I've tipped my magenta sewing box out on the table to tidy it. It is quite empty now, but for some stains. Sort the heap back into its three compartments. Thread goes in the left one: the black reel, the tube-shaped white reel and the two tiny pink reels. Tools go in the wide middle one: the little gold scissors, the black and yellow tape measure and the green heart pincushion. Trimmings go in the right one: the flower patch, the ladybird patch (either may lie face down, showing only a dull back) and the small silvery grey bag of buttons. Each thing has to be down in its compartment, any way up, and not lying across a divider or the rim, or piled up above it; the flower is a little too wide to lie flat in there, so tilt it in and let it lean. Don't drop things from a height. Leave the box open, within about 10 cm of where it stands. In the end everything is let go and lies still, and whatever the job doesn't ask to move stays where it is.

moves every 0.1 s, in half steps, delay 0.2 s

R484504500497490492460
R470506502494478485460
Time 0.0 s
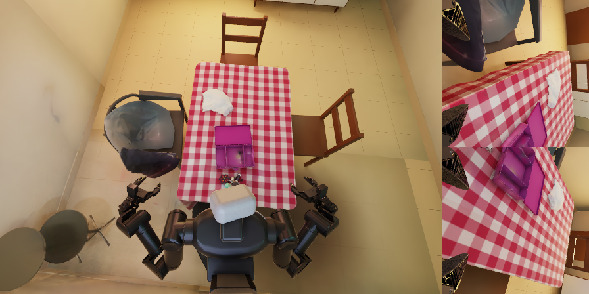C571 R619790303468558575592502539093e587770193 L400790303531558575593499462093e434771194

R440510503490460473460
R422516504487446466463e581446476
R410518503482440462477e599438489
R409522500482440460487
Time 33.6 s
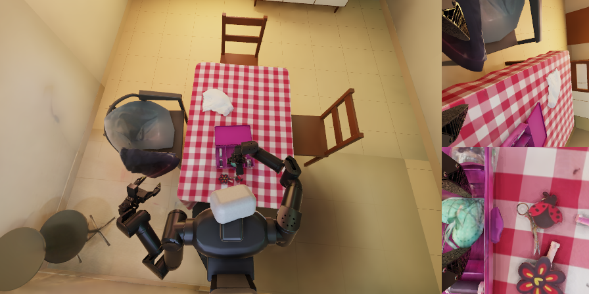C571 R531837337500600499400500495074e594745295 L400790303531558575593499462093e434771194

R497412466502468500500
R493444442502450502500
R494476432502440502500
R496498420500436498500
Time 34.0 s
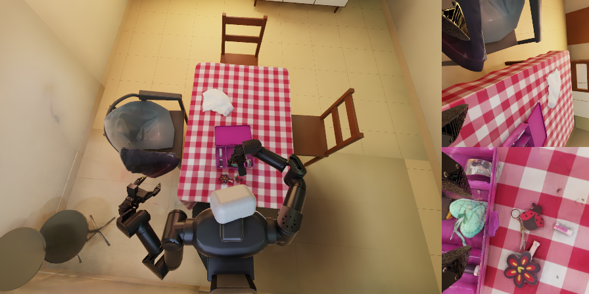C571 R529821330499600500404499473074e597741295 L400790303531558575593499462093e434771194

R494500422500436500500e495510497
R492504420500436500500e491518495
R490510419500436500500
R490516419500436500500
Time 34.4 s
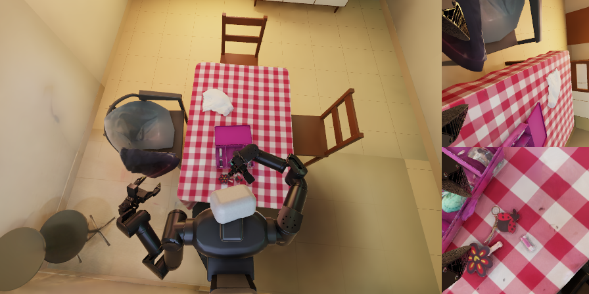C571 R529822314500600500427500432074e597741295 L400790303531558575593499462093e434771194

R491522416500436500500
R491522429498446500500
R491520441498458500500
R496510470500478500500e493496505
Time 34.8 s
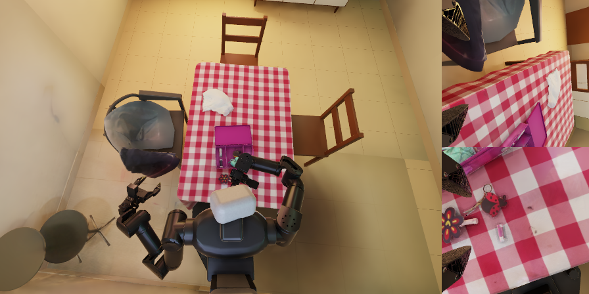C571 R527825298500600500463500407074e594744295 L400790303531558575593499462093e434771194

R498504486498494500500e501486508
R503498504
hold
hold
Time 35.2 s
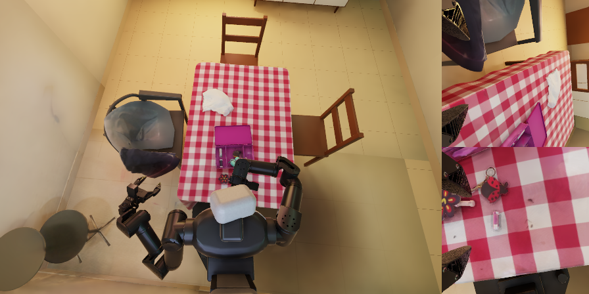C571 R526827294500600500472500404074e592745295 L400790303531558575593499462093e434771194

hold
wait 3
R521520495500498500472
R543542490500494500472
R534554485498496500478
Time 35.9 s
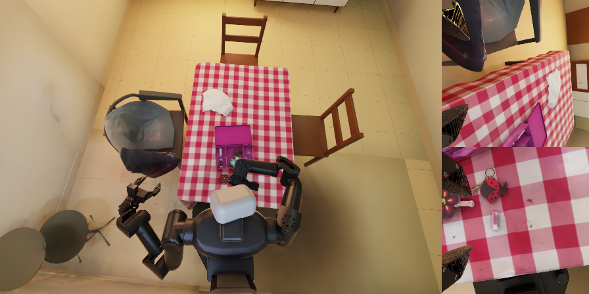C571 R528828295500600501473501404068e593747294 L400790303531558575593499462093e434771194

R510554488498500502492e511524478
R501540492e505502495
R504524497
R500510500
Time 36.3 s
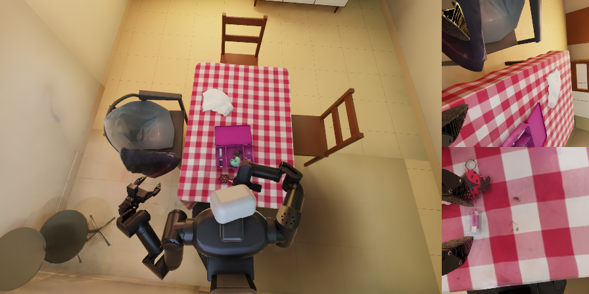C571 R533838293499600500474500403046e597751289 L400790303531558575593499462093e434771194

R499504496
hold
hold
R500500498498500500470
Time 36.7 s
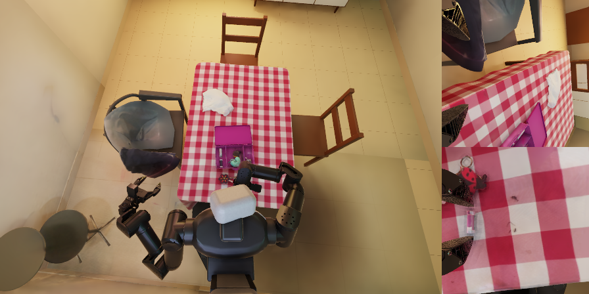C571 R533839293500600501475501403046e597752289 L400790303531558575593499462093e434771194

R500500498498500500470
R498500500500500500478e500478516
R498500500500500500483e501470522
R505468503500498498483
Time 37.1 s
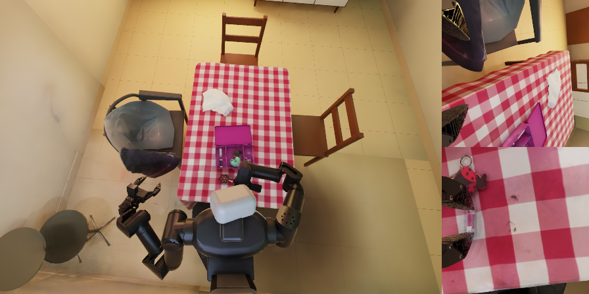C571 R532839293499600500474499403033e597750290 L400790303531558575593499462093e434771194

R505438503500498498483
R499420518
R500414526e507406544
R501448522e505428532
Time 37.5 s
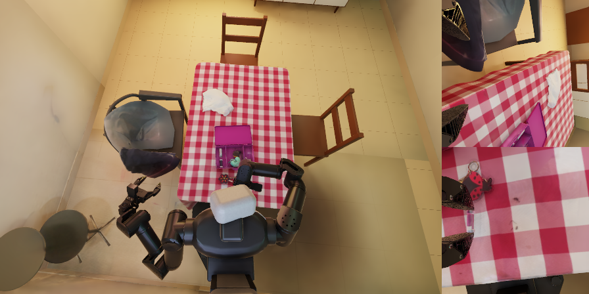C571 R533829293500600499476499403033e597743294 L400790303531558575593499462093e434771194

R506482513
R504502497
hold
hold
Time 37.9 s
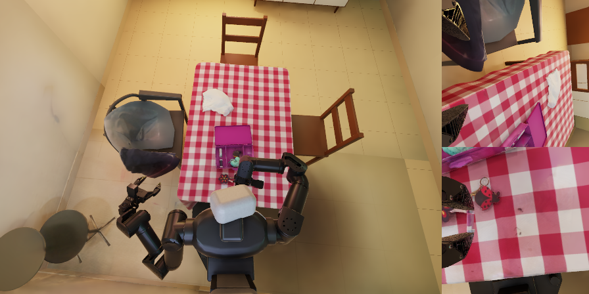C571 R533823296500600500476500403033e597734298 L400790303531558575593499462093e434771194

R478492530498496502490
R457484561501488504490
R430476598503484508490
R417478606501480508490e429452539
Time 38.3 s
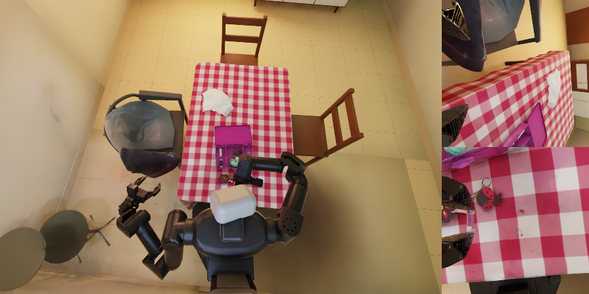C571 R529822302499600500481500402033e593733300 L400790303531558575593499462093e434771194

R411480621503478508490e425418542
R408484631503474508490e419398539
R410492639503472506490e408404532
R416496644505474503490e400426521
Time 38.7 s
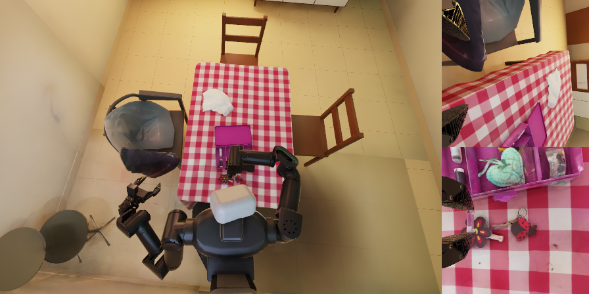C571 R513820320493600498492497400033e580725306 L400790303531558575593499462093e434771194

R446524609506484499490e416476507
R478552566506496497490
R495574519
R502578502
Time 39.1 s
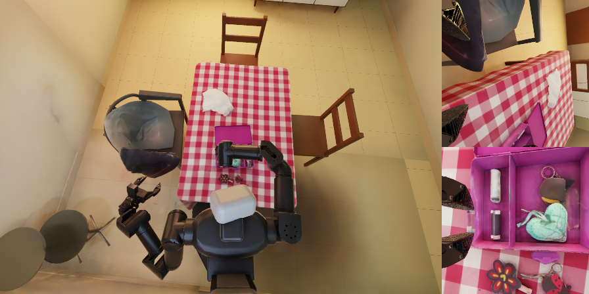C571 R500824341490600500504500400033e566719309 L400790303531558575593499462093e434771194

R503566495
R501552496
R500526500
R502510500e499516496
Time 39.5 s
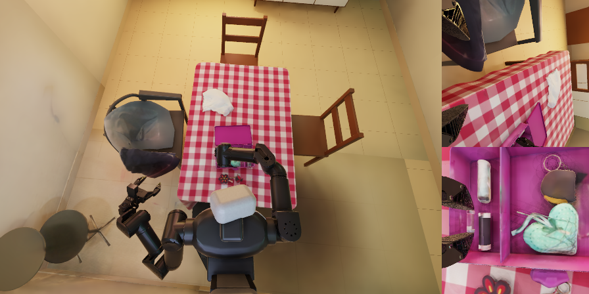C571 R500837342490600500503500400033e562726307 L400790303531558575593499462093e434771194

Re502510498
R499500496
hold
hold
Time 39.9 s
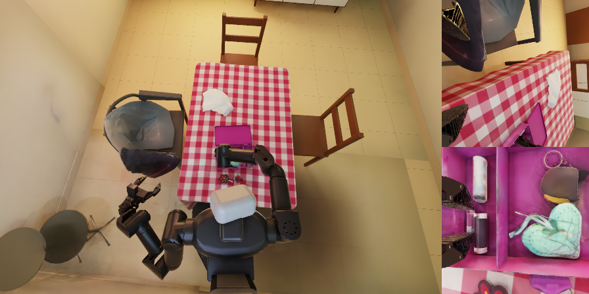C571 R500838342491600500504500400033e561728307 L400790303531558575593499462093e434771194

hold
hold
hold
R500500500500500500514
R500500500500500500507
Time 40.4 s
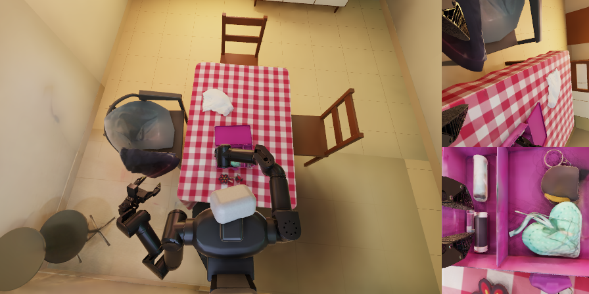C571 R500838341491600499504500400033e562728307 L400790303531558575593499462093e434771194

R502470502
R502438502
R513412494500512498500
R523404480499522496500
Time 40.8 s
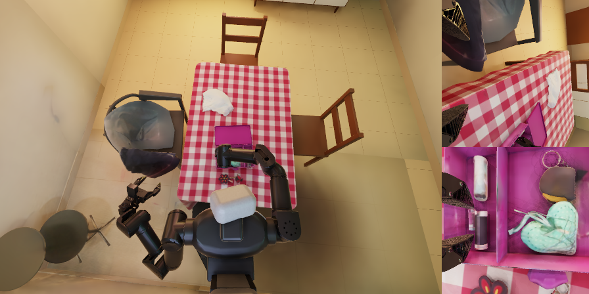C571 R501832341491600499504499400040e564726307 L400790303531558575593499462093e434771194

R540434460499542496500e546520495
R554468443499558496500e546566485
R559500422491562497500
R569504423493568497500e578538480
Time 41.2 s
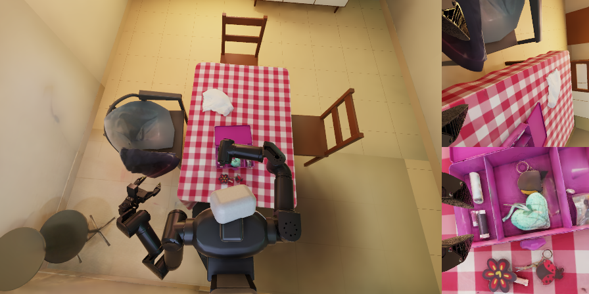C571 R510820335496600502477501403040e571724307 L400790303531558575593499462093e434771194

R590512416493580493500e615524473
R612518408493592491500e645524458
R618524409492590489500e648530445
R616530412490580487500e634534437
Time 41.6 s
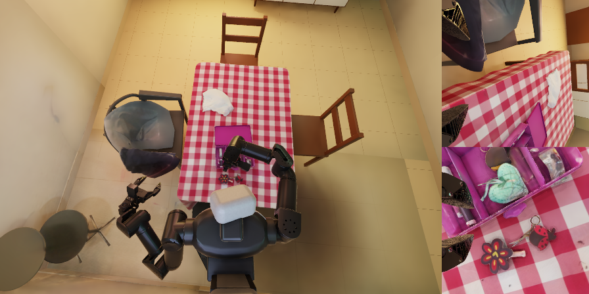C571 R516821325494600503446499416040e584731303 L400790303531558575593499462093e434771194

R570524439491538491500e571522461
R514508474496506499500
R495498495
R497498496
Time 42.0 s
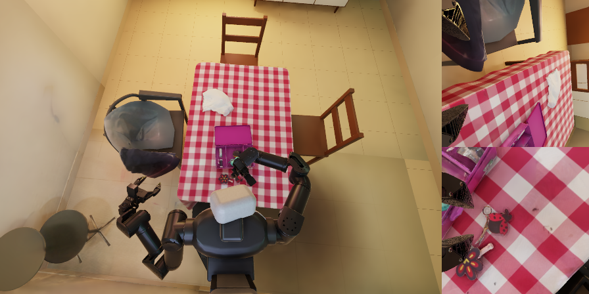C571 R531825315500600500420500440040e601735296 L400790303531558575593499462093e434771194

hold
hold
hold
R511528482498500500512
R523554466500500500512
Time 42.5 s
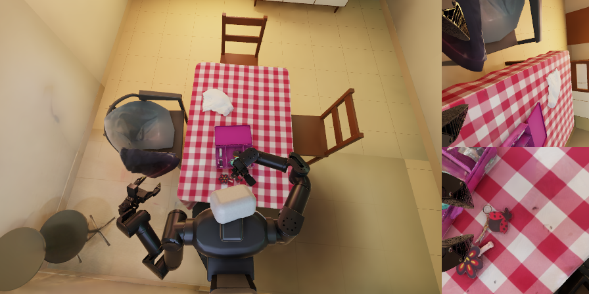C571 R531825314500600500420500440040e601736296 L400790303531558575593499462093e434771194

R521568466498500500509
R511568476
R507548491
R501530494
